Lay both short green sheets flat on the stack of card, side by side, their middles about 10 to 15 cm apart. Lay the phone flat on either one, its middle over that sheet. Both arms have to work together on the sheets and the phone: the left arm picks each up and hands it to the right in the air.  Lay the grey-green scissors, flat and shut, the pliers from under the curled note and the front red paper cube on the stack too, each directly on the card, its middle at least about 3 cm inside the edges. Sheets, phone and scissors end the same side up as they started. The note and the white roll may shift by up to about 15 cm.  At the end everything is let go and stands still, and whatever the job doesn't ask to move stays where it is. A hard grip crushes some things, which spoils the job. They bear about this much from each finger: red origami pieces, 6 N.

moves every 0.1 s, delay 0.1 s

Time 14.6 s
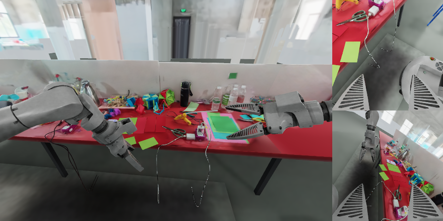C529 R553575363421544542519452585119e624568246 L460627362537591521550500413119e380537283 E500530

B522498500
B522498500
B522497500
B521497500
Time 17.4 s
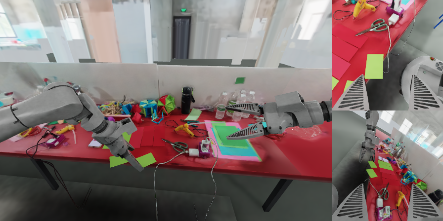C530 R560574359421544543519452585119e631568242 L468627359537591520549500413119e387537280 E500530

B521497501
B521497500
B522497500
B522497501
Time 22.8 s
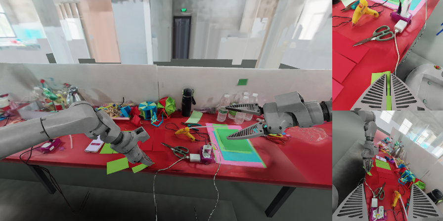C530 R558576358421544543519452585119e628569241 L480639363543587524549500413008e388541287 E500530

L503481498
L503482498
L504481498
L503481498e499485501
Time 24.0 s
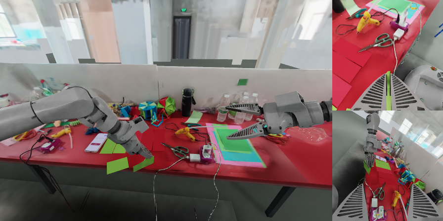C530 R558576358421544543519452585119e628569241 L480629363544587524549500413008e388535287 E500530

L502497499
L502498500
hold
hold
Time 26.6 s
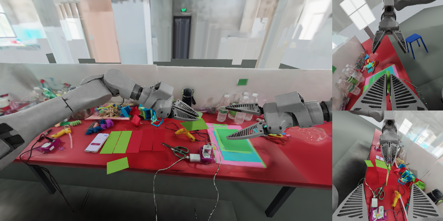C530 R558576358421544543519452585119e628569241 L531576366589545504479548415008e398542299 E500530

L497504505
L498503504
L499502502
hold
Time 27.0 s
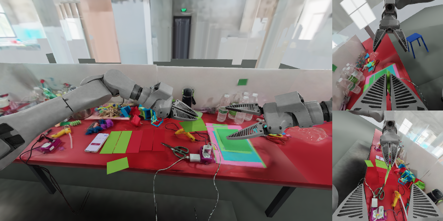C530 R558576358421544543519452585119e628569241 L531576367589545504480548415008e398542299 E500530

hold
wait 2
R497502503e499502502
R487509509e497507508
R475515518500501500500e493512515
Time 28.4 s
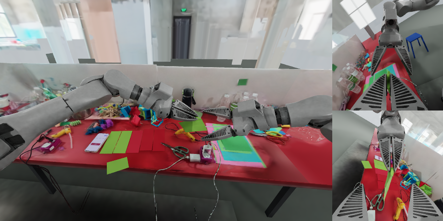C530 R538586368421544543520452586119e623577252 L531577367589545504480548414008e398542299 E500530

R502500502
R501500502
hold
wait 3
R500500500500500500460
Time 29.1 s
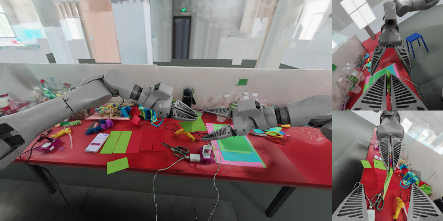C530 R538586368421544543520452586109e623577252 L531577367589545504480548414008e398542299 E500530

R500500500500500500460
R500500500500500500460
R500500500500500500460
R500500500500500500460
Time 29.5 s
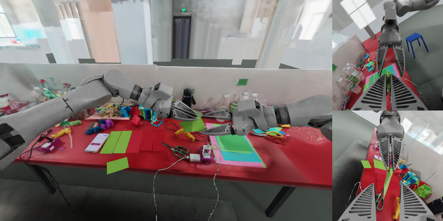C530 R538586368421544543520452586042e623577252 L531577367589545504480548414008e398542299 E500530

R500500500500500500460
R500500500500500500473
R500500500500500500492
R500500500500500500492
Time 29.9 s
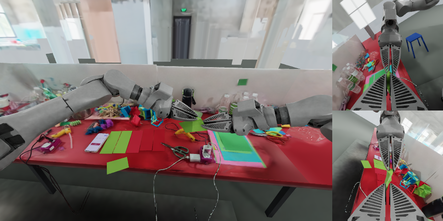C530 R538586368421544543520452586008e623577252 L531577367589545504480548414008e398542299 E500530

R500500500500500500492
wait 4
L500500500500500500526
L500500500500500500525
L500500500500500500520
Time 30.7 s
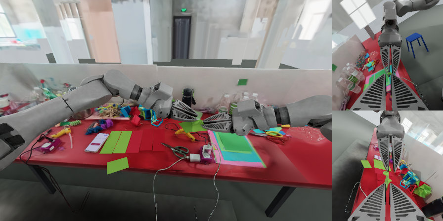C530 R538586368421544543520452586008e623577252 L531577367589545504480548414028e398542299 E500530

hold
hold
hold
hold
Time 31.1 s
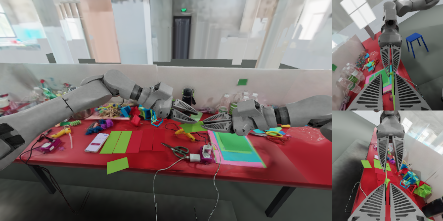C530 R538586368421544543520452586008e623577252 L531577368589545504480548414031e398542299 E500530

L497495498
L494490496
L493486494
L495485492
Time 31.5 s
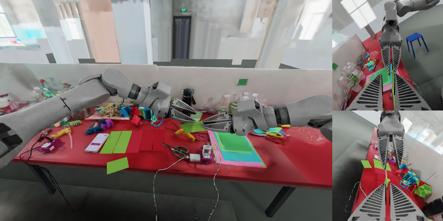C530 R538586368421544543520452586008e623577252 L528574367589545505481547414031e397541298 E500530

L498490494
L501494495
L502495495
L502495496
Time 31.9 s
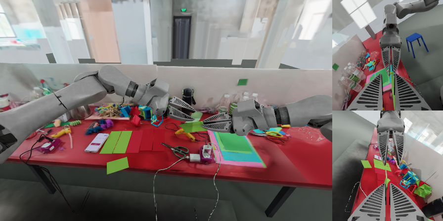C530 R538586368421544543520452586008e623577252 L527573367589546505480547414031e396541297 E500530

L502496496
L502496496
L501497497
L501498499
hold
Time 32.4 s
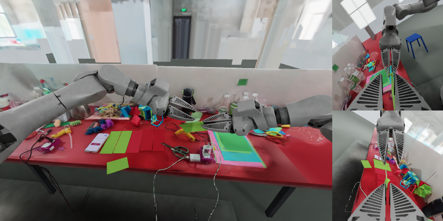C530 R538586368421544543520452586008e623576252 L528572366589545505480548414031e396540297 E500530

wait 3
R505507502500501496492e500499500
R517524507500504487492e501497502
R533539514500508477492e503495503
R545538518501510474492e503494504
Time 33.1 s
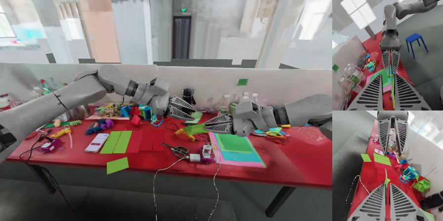C530 R548596372436559549516447584008e624575253 L528572366589545505480548414031e396540297 E500530

R547526519503511477492e503494503
R534513513503508485492e502496501
R514505504501503493492e501498501
R504503500
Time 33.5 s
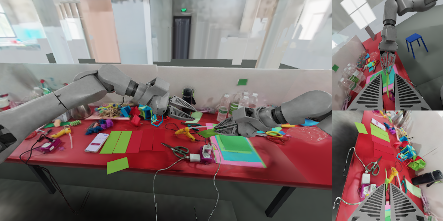C530 R559601377452568556513442581008e624574253 L528572366589545505480548414031e396540297 E500530

R502501500
R502502500
R502502500
R501502499
R501502500
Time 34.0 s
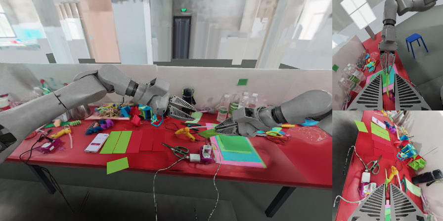C530 R559601377452568556513442581008e624574254 L528572366589545505480548414031e396540297 E500530

hold
hold
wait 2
R504504502500501499492e499501499
R513514507501502495492e498504498
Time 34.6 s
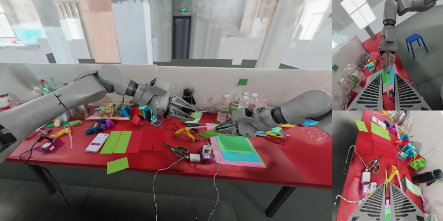C530 R560601377453568556512442581008e624575253 L528572366589545505480548414031e396540297 E500530

R523526513503504490492e496507496
R531534516505505487492e495510494
R535537517506504484492e494512492
R535540514505503483492e493513492
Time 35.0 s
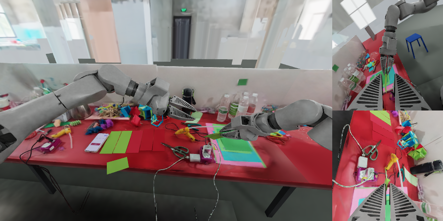C530 R573614384471572563505435576008e623577252 L528572366589545505480548414031e396540297 E500530

R530534512506502483492e493512492
R524528509506501485492e494510492
R517522505504500488492e495508493
R509514502502499493492e497505496
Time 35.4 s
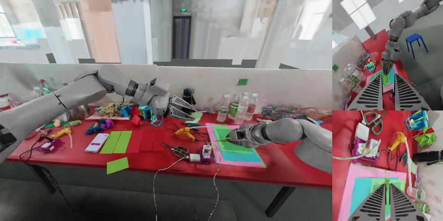C530 R585625388490571570491430571008e620581249 L528572366589545505480548414031e396540297 E500530

R501506500e498502498
R499503499
R498502499
R499502499
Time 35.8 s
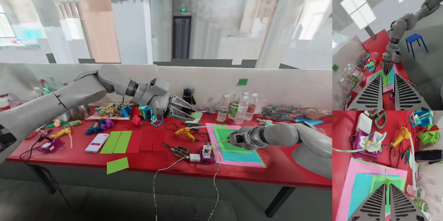C530 R585626388490571570490430570008e620582249 L528572366589545505480548414031e396540297 E500530

R499501499
R498501499
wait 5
R501505497
R501510494
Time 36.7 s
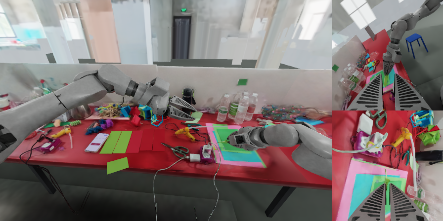C530 R585627388490571570490430570008e620582247 L528572366589545505480548414031e396540297 E500530

R502512492
R502512492
R502513492
R501513492
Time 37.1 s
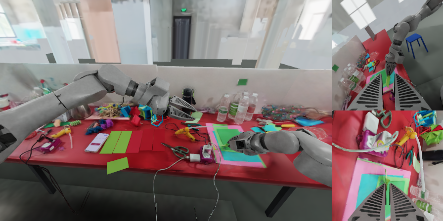C530 R585632385490571570490430570008e620583244 L528572366589545505480548414031e396540297 E500530

R501508494
R502507495
R502509494
R502512492
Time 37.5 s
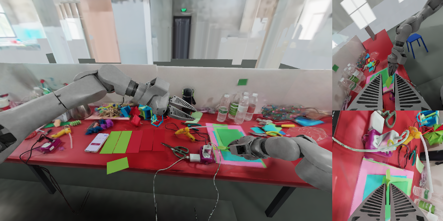C530 R585636382490571570490430570008e619583241 L528572366589545505480548414031e396540297 E500530

R502513492
R503512492
R503511493
R503509495
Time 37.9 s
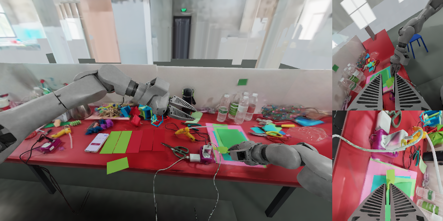C530 R586641379489571570490430570008e619584237 L528572366589545505480548414031e396540297 E500530

R503507496
R503507495
R502505497500501500540
R502503499500501500540
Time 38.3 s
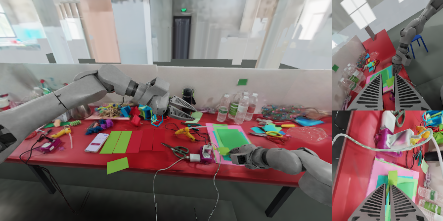C530 R586643378489571570490429570017e619584235 L528572366589545505480548414031e396540297 E500530

R502501499500501500540
R502501499499501499518
R502501500499500500509
hold
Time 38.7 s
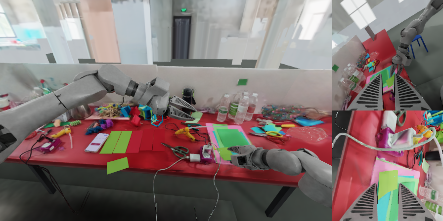C530 R586644377490571569490430571058e619584235 L528572366589545505480548414031e396540297 E500530

hold
hold
hold
R501494496
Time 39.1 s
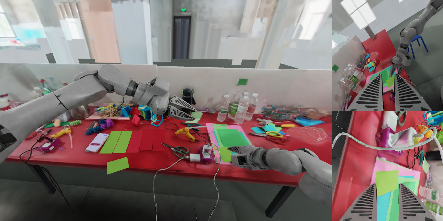C530 R587643378490571570490430570058e619584235 L528572366589545505480548414031e396540297 E500530

R501490492
R499492487
R500494486
R501494486
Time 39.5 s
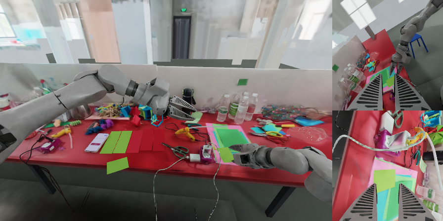C530 R587639375489571570490429570058e620582233 L528572366589545505480548414031e396540297 E500530

R501494487
R500499491
R500503495
R500502497
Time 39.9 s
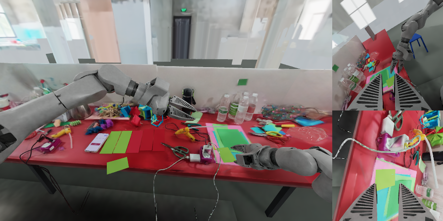C530 R587637372489571570489430570058e621581230 L528572366589545505480548414031e396540297 E500530

R500501498
hold
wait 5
L502499500500499499500e500502499
L508498502500498497500e501506500
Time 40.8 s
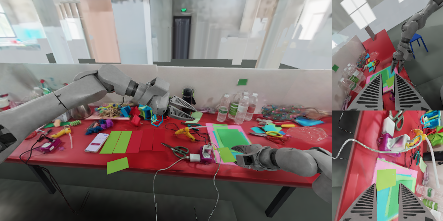C530 R587637372489571569490430571058e621581230 L528572366589545505481548414031e396541297 E500530

L517497505500497495500e504511502
L525496508499495493500e508517504
L532494510498493491500e511524505
L535493513497491489500e513530504
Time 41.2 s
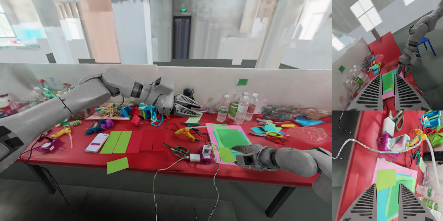C530 R587637372489571569490430571058e621581230 L537568371593536512492549413031e399547298 E500530

L535492516496489488500e516534503
L533491520495486486500e518539500
L528490525494483485500e520543497
L519492529493481484500e522547493
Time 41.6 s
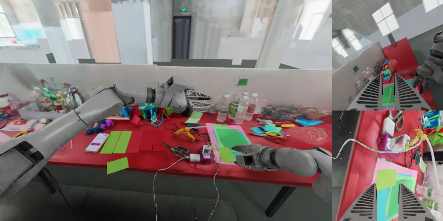C530 R587637372489571569490430571058e621581230 L549562381594518530520543412031e405561298 E500530

L508495533492479484500e524549488
L495501537490477484500e526550483
L480509540488474485500e528550478
L464521541486472486500e529550472
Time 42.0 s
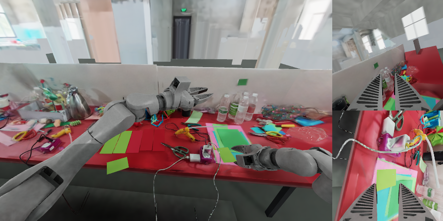C530 R587637372489571569490430571058e621581230 L545559399580503560557524422031e415579292 E500530

L449534537485470487500e530548466
L435548532483469489500e530545461
L424561523481469491500e531540458
L415574511480468493500e531536455
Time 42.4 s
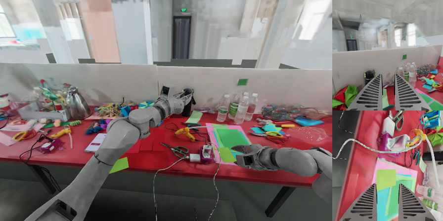C530 R587637372489571569490430571058e621581230 L518574414547509588588499453031e426596279 E500530

L411584496479469495500e530531453
L409590481478470497500e529526452
L411591468478472500500e528521454
L417588456479474501500e526516455
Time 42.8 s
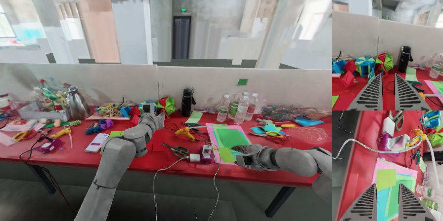C530 R587637372489571569490430571058e621581230 L480607410507535593599488497031e437606262 E500530

L424582447480477502500e524512458
L433573442481480502500e521508462
L444561443483483503500e518505468
L457547450486487503500e515503475
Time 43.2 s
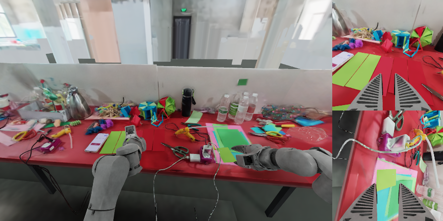C530 R587637372489571569490430571058e621581230 L452636389480557579596494528031e445610248 E500530

L469534461490490502500e511501481
L481520475494494501500e506501488
L492508489497498501500e502500495
L497502496
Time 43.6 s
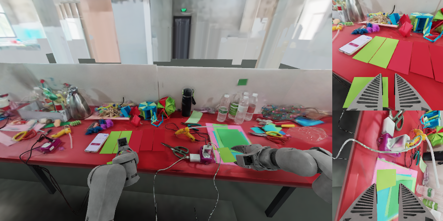C530 R587637372489571569490430571058e621581230 L443645378472564571593500537031e448611242 E500530

L498500499
L498500499
L498500499
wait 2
L499505501
L500511502
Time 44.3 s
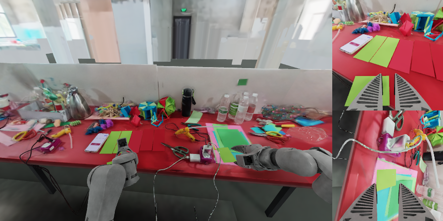C530 R587637372489571569490430571058e621581230 L443645378472564571593500537031e448611242 E500530

L501516502
L501516500
L500512499
L501510499
